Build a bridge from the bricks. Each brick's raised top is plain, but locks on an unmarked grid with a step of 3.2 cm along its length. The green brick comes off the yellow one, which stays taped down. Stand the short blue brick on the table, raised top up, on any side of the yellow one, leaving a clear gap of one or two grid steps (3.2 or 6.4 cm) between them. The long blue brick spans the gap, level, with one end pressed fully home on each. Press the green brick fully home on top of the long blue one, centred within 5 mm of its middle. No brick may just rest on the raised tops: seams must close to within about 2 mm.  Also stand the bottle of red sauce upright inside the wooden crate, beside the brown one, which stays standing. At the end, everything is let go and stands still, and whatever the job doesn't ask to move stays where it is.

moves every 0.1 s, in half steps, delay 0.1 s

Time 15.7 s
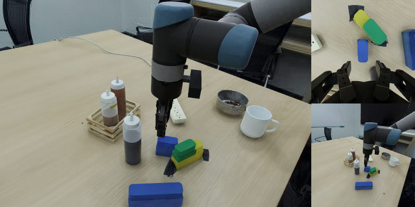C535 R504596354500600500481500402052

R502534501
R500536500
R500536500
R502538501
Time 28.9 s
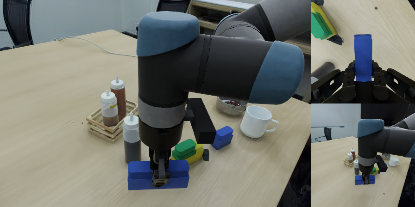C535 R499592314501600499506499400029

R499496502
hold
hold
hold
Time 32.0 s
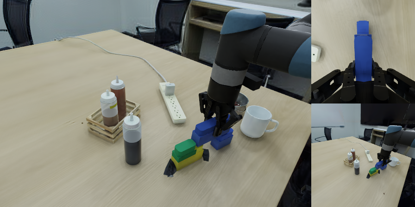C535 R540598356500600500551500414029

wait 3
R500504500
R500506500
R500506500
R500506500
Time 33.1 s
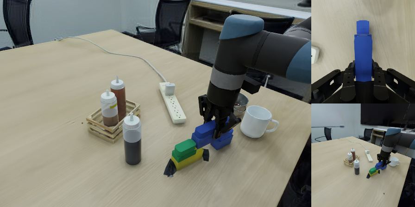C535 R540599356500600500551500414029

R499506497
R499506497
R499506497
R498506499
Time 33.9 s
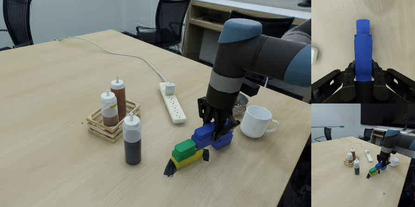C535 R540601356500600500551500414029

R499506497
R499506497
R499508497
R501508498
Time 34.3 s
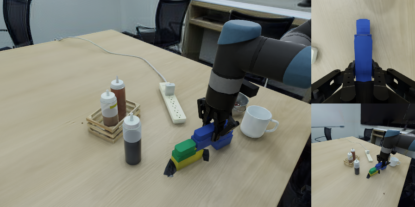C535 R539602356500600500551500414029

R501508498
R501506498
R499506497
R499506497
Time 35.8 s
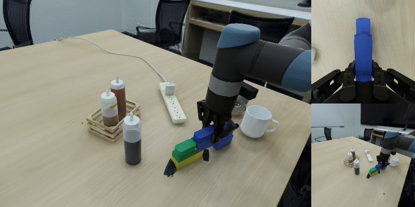C535 R540604356500600500551500414029

R500500500500500500524
R500500500500500500524
R500498500500500500516
R500472500500500500505
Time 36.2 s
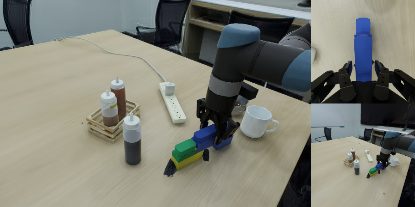C535 R540604356500600500551500414053

R500444500
R499422502
R499420502
R496446502
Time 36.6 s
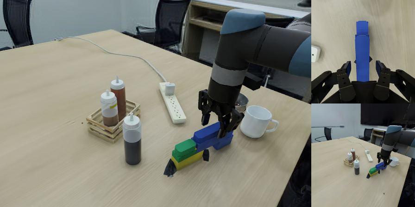C535 R540592355500600500551500414053

R496474502
R496496502
R499496502
R499496502
R499496502
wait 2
R456502480
R379514433
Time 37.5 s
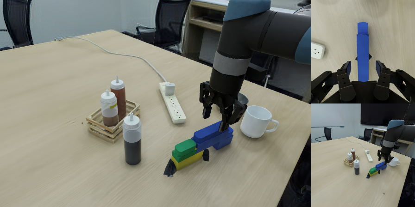C535 R538590355500600500552500414053

R349522406
R402518434
R472508476
R503504499
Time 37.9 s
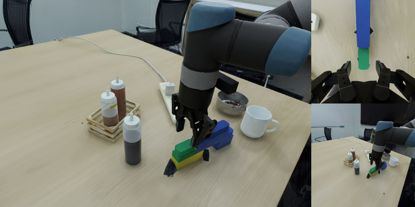C535 R519592344499600501552501414053

R501504498
R501504498
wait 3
R501514498
R501524498
R501534498
R501534498
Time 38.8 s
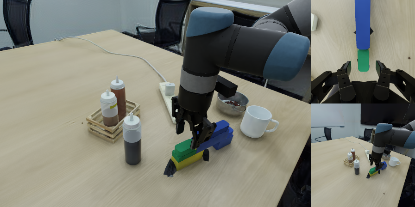C535 R519596344500600500552500414053

R500534500
R500534500
R500530500
R503530499
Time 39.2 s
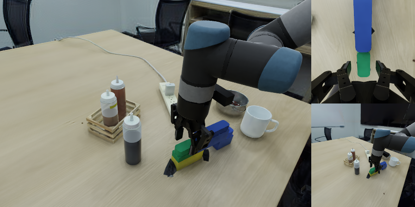C535 R519602344500600500552500414053

R501530498
R500524500
R500516500498500499494
R502508501498500499494
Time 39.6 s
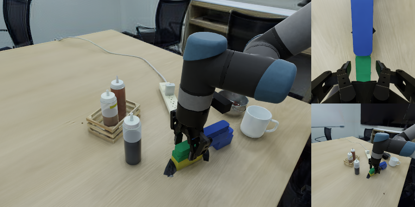C535 R520606343500600500552500414052

R500506500500500500460
R499502502500500500460
R499500502500500500460
R501500503500500500470
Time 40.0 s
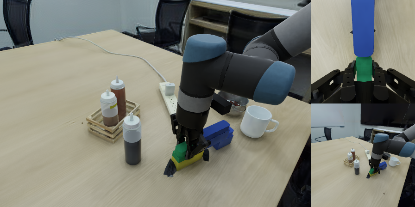C535 R520607343500600500551500414029

R501500503500500500471
R501500503500500500471
R500492500500500500471
R500482500
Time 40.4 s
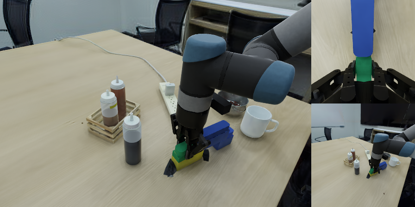C535 R520606343500600500551500414029

R500468500
R499460502
R498420503
R496384502
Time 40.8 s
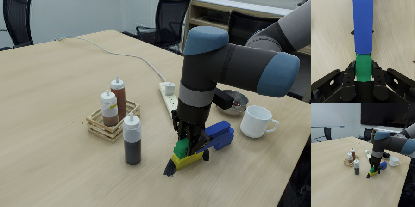C535 R520597343501600499551499414029

R496406502
R496456502
R498494503
R499494502
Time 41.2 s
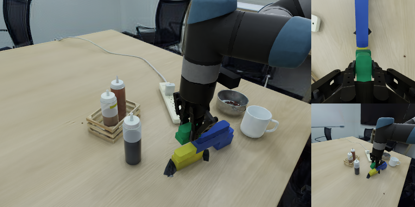C535 R520589343500600500551500414029

R499494502
R497494501
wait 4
R541504529
R619514577
R653518591
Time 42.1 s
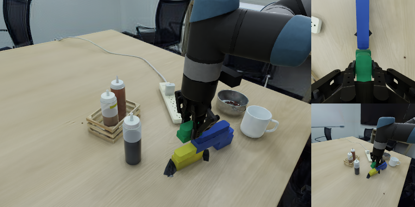C535 R527589349500600500551500414029

R602512555
R531504514
hold
hold
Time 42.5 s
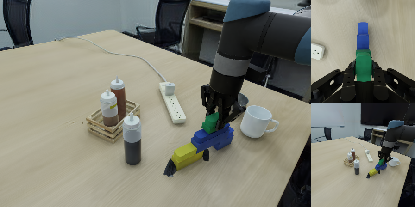C535 R540591356500600500551500414029

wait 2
R500506500
R502508501
R503508499
R503506499
R501506498
R500508500
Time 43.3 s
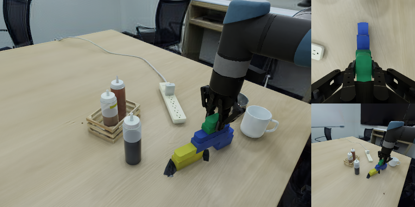C535 R540592356500600500551500414029

R501508498
R503508499
R503508499
R501508498
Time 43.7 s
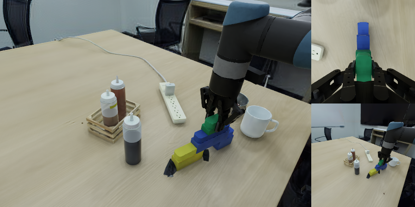C535 R540593356500600500551500414029

R501508498
R501508498
R501510498
R501510498
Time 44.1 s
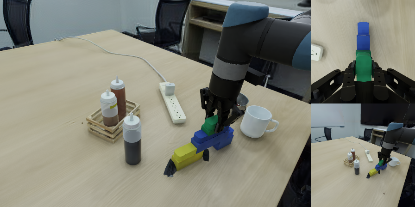C535 R540594356500600500551500414029

R503510499
R503508499
R501508498
R501508498
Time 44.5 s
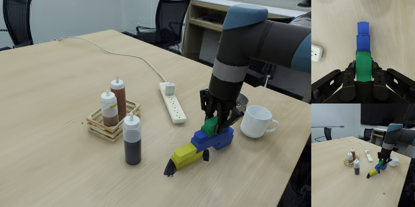C535 R540594356500600500551500414029

R501510498
R501508498
R501508498
R501508498
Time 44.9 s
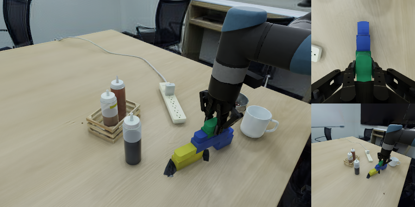C535 R540595356500600500551500414029

R501508498
R501506498
R501506498
R503506499
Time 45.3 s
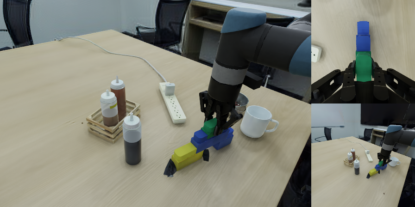C535 R540596356500600500551500414029

R501504498
R501502498
R500502500
R500504500
hold
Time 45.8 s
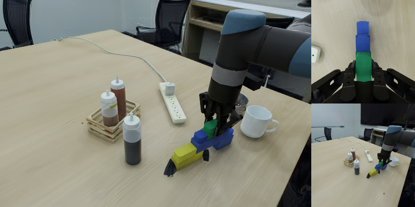C535 R540597356500600500551500414029

hold
R500502500
hold
hold
R500500500
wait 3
R500500500500500500524
R500500500500500500524
